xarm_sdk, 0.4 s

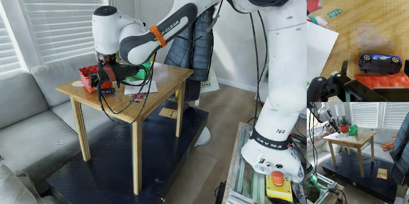R 662 181 23, 30 -18 -94, 49 87 -1, 87. Camera 142 670 369, 43 -74 -52, -86 -51 0
arm.set_servo_cartesian([661.8, 181.4, 23.4, -179.2, 20.7, 151.2])
arm.set_gripper_position(850)

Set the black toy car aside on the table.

arm.set_servo_cartesian([671.9, 182.1, 11.9, -180.1, 22.1, 150.9])
arm.set_gripper_position(848)
